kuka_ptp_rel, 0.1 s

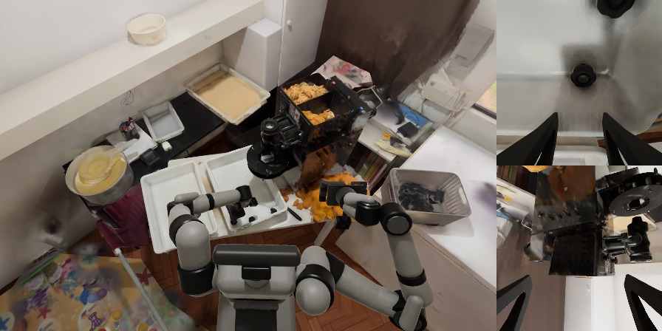R joints 49 77 126 -137 16 -68 -81, 279 -258 561, 77 -3 -63, 2 100 -2, 89. L joints -42 21 -76 -84 21 78 -22, 357 119 97, -8 21 -97, -92 -40 -1, 43. Camera -146 0 1324, 54 4 -84, 3 -100 -2

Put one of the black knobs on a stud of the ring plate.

L: PTP_REL {A1 -0.39, A2 -1.03, A3 -1.51, A4 2.10, A5 2.30, A6 -1.04, A7 1.46}
L: GRIP(43.6)
